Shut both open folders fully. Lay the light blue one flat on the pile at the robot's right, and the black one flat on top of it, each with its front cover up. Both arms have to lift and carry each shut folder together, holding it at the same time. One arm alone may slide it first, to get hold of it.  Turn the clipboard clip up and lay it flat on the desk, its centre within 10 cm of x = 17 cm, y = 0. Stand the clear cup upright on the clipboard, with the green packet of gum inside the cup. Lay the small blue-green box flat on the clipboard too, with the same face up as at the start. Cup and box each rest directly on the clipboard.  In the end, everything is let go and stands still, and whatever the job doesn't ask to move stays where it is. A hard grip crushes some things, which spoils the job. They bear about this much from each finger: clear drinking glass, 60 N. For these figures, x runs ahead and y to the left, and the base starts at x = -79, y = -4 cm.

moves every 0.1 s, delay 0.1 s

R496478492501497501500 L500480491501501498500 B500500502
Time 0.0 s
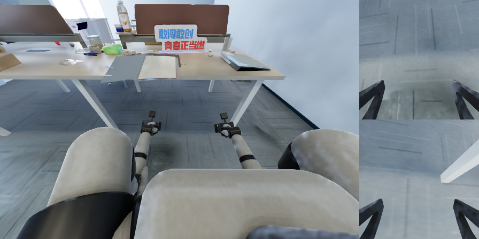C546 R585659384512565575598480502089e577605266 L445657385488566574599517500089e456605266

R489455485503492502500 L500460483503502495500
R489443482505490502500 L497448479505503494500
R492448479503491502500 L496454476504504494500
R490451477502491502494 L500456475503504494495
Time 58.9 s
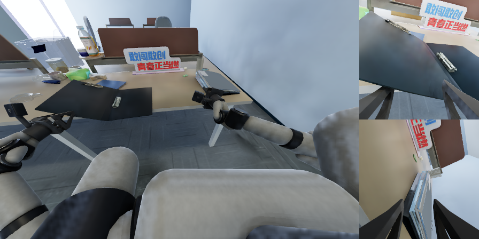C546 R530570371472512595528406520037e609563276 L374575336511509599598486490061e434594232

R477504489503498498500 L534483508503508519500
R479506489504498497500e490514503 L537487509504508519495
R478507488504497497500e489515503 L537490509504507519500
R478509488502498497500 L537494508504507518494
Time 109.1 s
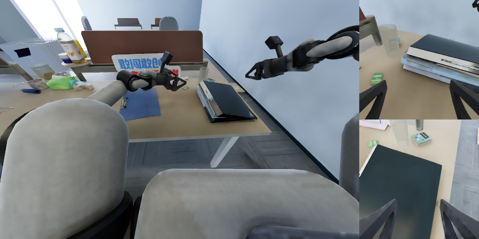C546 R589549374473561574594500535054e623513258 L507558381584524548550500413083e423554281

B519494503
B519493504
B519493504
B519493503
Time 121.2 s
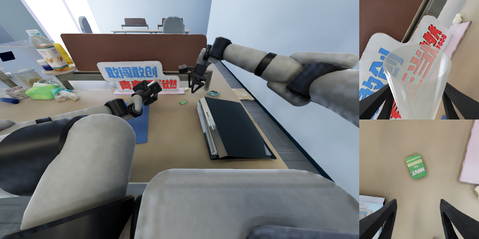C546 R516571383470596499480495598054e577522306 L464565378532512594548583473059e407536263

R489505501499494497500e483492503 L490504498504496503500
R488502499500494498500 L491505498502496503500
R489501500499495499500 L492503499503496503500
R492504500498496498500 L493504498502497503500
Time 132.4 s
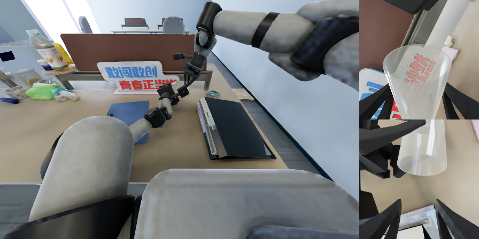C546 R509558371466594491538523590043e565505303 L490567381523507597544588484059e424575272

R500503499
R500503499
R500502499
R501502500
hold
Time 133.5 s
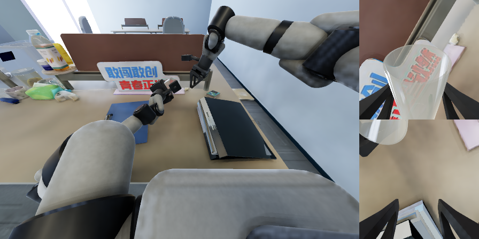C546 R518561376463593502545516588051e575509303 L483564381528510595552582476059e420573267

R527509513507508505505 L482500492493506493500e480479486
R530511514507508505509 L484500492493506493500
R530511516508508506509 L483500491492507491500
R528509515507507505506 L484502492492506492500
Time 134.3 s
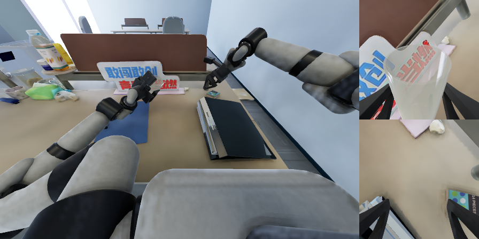C546 R541568387455584531563505578072e595522296 L467560376547517587564561453059e411567254

R530510516508508505509 L481506492491507490500
R527508514507508505506 L480503495493505491500
R530510514507508505510 L482505494493506491500
R530509515509508506509 L481505493492507490500e500502492
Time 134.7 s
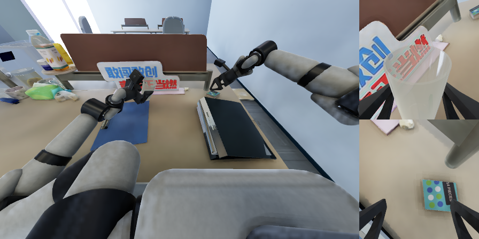C546 R552571392455578544571502571082e601527292 L460562373557521580565548441059e412569250

R529509514508508505506 L480504495493505491500e500500494
R517507507504505502500 L479506494492506490500
R504502502 L476506492491508488500
R498498501 L469505492491508487500
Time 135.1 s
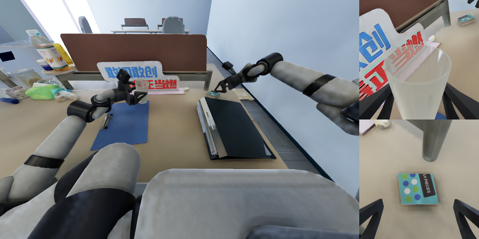C546 R561575396456572553577500564089e605531289 L451563371566521572565531431059e412570248

R498497502 L471506492490508487500
R499497502 L471506492490508487500
R499497502 L471505492490508487500
R499498501 L481508495493506491500
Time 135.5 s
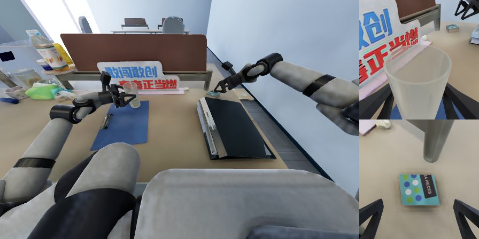C546 R561575396455572553576500565089e605531289 L438566367577516561561509421059e412570248

L491513498496504495500
L500515499499502498500
L500513500
L501508500500500500514
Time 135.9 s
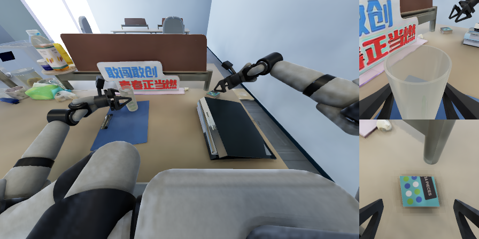C546 R560574396455571554576500565089e605531289 L434570366581514557558501418059e412570249

L500506500499500500505
L500504500
L500504500
L500504500
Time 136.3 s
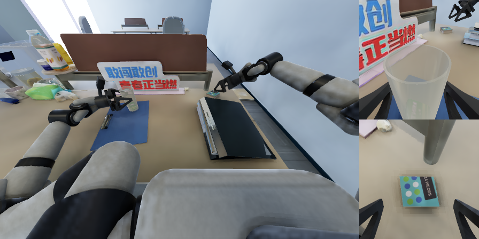C546 R560574396455571554576500565089e605531289 L434570366581514557557501418065e412570249

L500504500
L501503500
L500502500500500500520
L500501500500500500520
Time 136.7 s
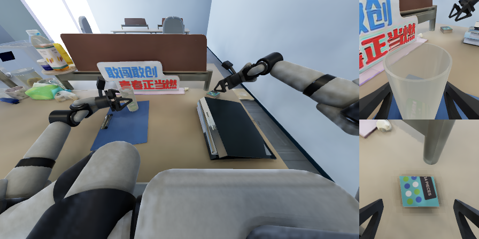C546 R561574396455571554576500565089e605531289 L434571366581514557557500418071e412570249

L500501500500500500513
hold
hold
hold
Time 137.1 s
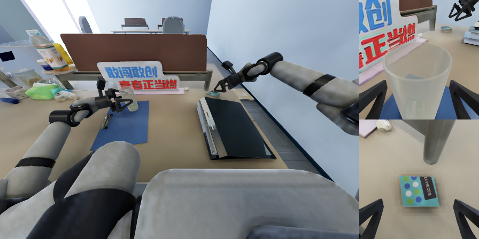C546 R561574396455571554576500565089e605531289 L434571366581514557557500418083e412570249

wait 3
L489497492
L477493484
L470490481
L473491480
L474488480
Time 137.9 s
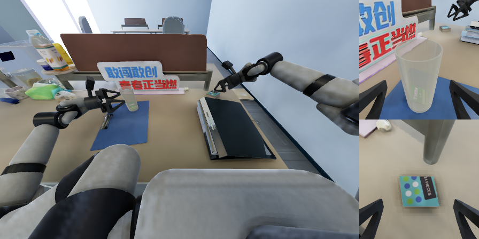C546 R561574396455571554576500565089e605531289 L424568360581515557557501418083e413570246

L476486482
L481486485
L490493492
L492494494
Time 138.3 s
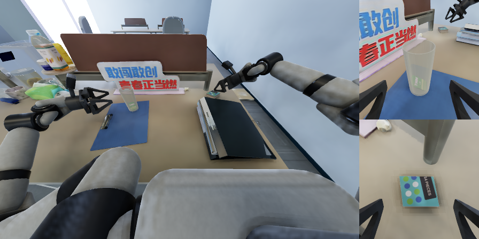C546 R561574396455571554576500565089e605531289 L417563354581514557558501418083e413570243

L491492493
L490490492
L493491493
L495494495
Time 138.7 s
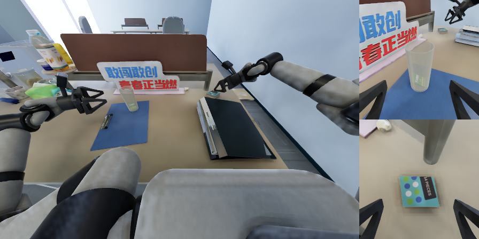C546 R561574396455571554576500565089e605531289 L413561352581514557558501418083e413570243

L495495496
L495494496
L495493496
L496494496
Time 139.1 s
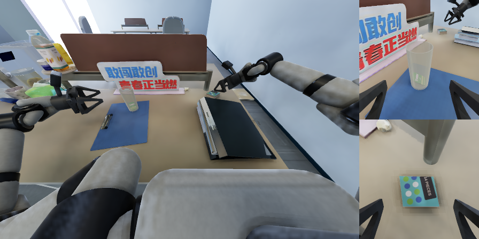C546 R561574396455571554576500565089e605531289 L411559350581514557558500418083e413569243

L498495497
L499497498e497494497
L500498499e497494497
hold
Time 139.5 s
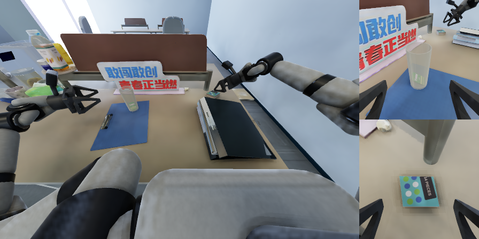C546 R561574396455571554576500565089e605531289 L410558349581514556557499418083e412568242

hold
L501498500
hold
hold
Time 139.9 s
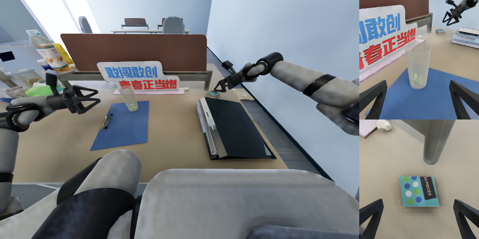C546 R561574396455571554576500565089e605531289 L410558349581514556557500418083e412568242

hold
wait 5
R496512505500496500500
R493521509500493500500
R491526509499493500500
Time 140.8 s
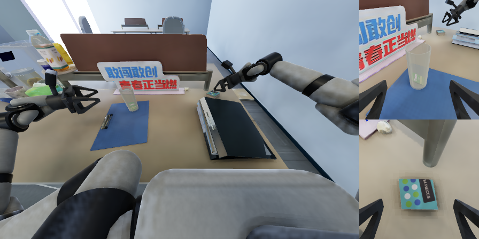C546 R560574398454570554575498567089e605532290 L410558349581513557557500418083e412568242

R493519503498496500500
R493517501498497500500
R495515503
R495516503499498500500
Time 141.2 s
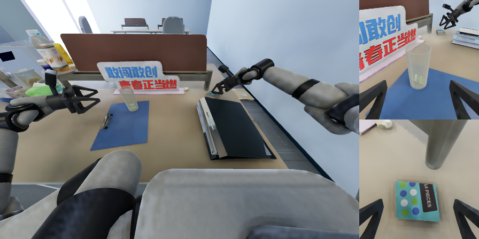C546 R558580401451570551571499570089e602535292 L410558349581513557557500418083e412568242

R494516501499497500500
R497513499
R498512499
R498511500
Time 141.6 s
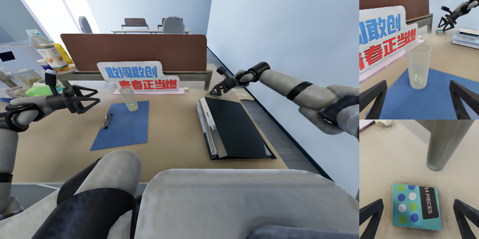C546 R557583402450570551570498571089e601536294 L410558349581513557557500418083e412568242

R497513500
R496514500
R497512500
R498509499498499500495
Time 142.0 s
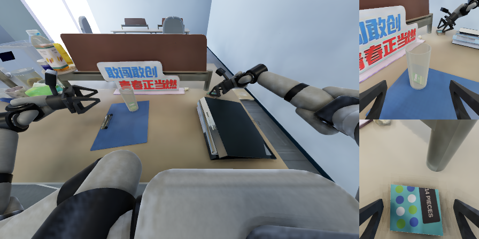C546 R556585403450570551570499572089e600537294 L410558349581513557557500418083e412568242

R499507499499499500495
R500505499499500500490
R500505498499500499490
R500505498499500499490
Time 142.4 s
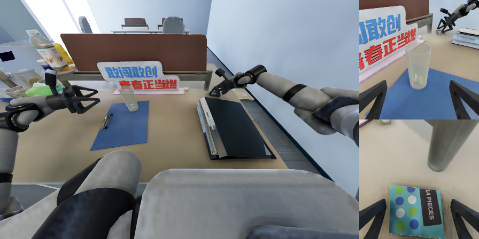C546 R556586403449570550569499572076e599538295 L410558349581513557557500418083e412568242

R499505498499500500490
R500503499499500500493
R500502499
hold
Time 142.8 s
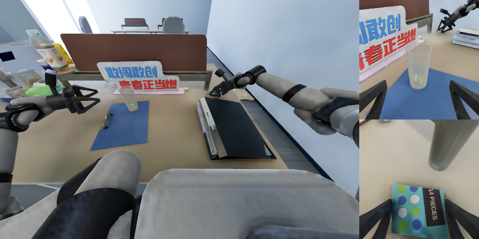C546 R555587403449570550569499572066e599538295 L410558349581513557557500418083e412568242

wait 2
R500502500500500500495
R500502500500500500495
R501501500500500500495
R500501500500500500505
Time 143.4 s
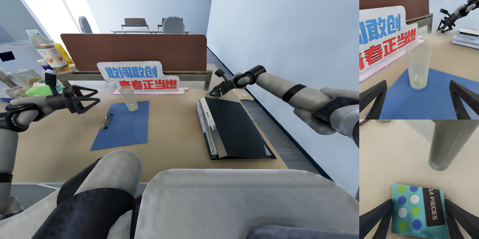C546 R555587403449570550569500572065e599538295 L410558349581513557557500418083e412568242

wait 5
R499479497
R498457493500499500500
R486458490501497500500
R472467491503495500500
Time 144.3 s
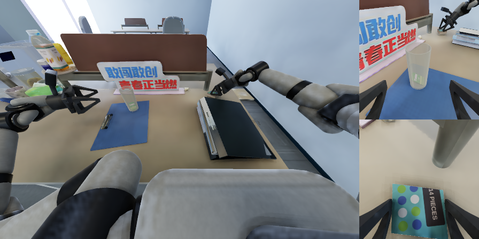C546 R554579400449572547568500573065e600535294 L410558349581513557557500418083e412568242

R464480487501495500500
R477490491
R476492491501497501500
R471489490502496500500
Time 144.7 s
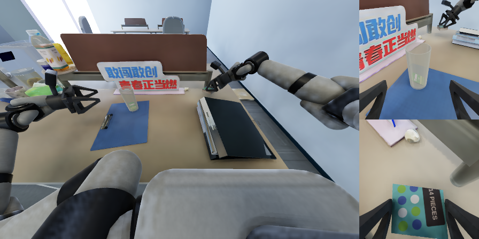C546 R545574396447571545565500576065e600532294 L410558349581513557557500418083e412568242

R463488486501495500500
R474490491501496501500
R475490490501495501500e497505503
R472493486501495500500e497506503
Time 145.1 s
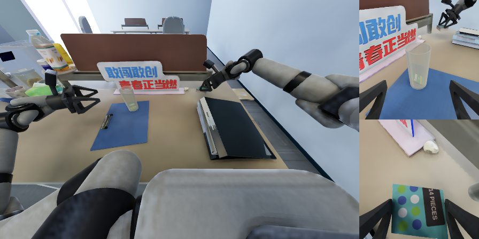C546 R534572392444571542561500579065e598532296 L410558349581513557557500418083e412568242

R462492482501493501500
R475493489501495501500
R478495488501495500500
R474498483500494500500
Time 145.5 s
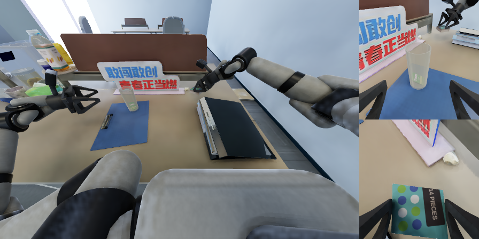C546 R524571387441571539555500583065e597534297 L410558349581513557557500418083e412568242

R465497478501492500500
R475495486501495501500
R477496485501494501500
R475498482501493500500
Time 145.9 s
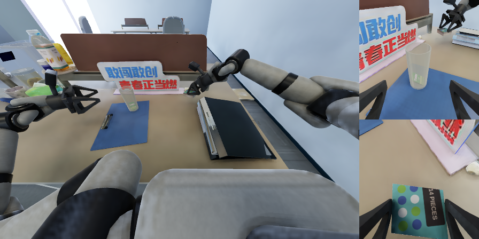C546 R514571381438571534548501588065e595535298 L410558349581513557557500418083e412568242

R468500476501491500500
R476497484501494500500
R479497485501494500500
R476499482501493500500
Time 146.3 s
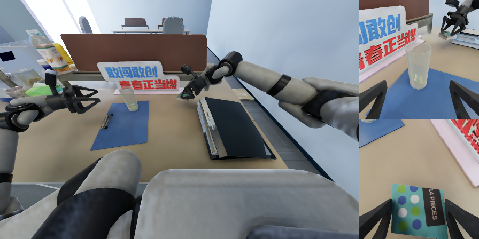C546 R504572373435571527540501592065e593536299 L410558349581513557557500418083e412568242

R468501475501490501500
R477499483501493501500
R479499485501494501500
R475500481502492500500
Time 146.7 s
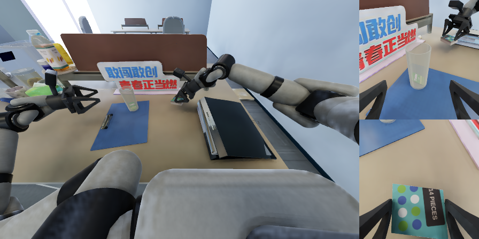C546 R496574367433571521532501595065e591537301 L410558349581513557557500418083e412568242

R466501473501489501500
R476497482501493501500e491508505
R478496485502494501500e491508505
R475500480501492501500
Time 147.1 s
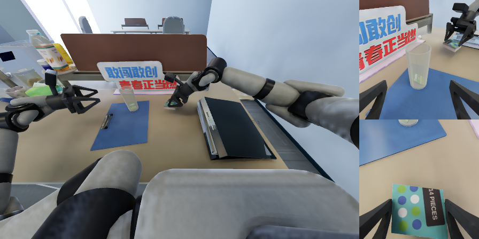C546 R486575359432572516522499598065e587538303 L410558349581513557557500418083e412568242

R468501475500490501500
R477500481500493501500
R478498483501493501500
R476501481501492501500
